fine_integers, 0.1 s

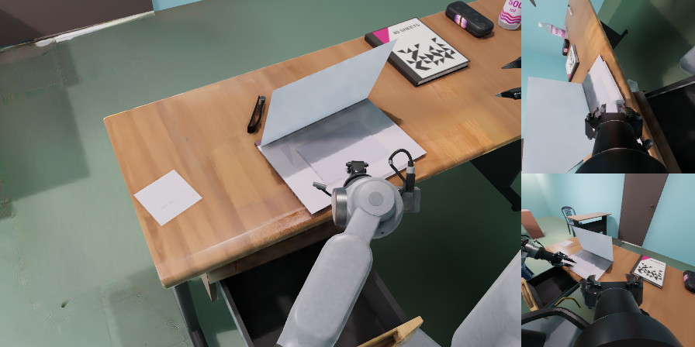R 303 -456 195, 76 29 -58, 37 -93 3, 88. L 427 -164 27, 48 -57 -67, -48 47 -74, 29. Camera 104 418 846, 44 -43 -79, -69 -72 0
30340,-45619,19538,-26166,-5222,-13577,8777,42747,-16428,2667,-9908,24710,-11187,2949

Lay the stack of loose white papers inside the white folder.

30340,-45619,19538,-26166,-5222,-13577,8780,42358,-15894,2983,-9635,25686,-9350,3031
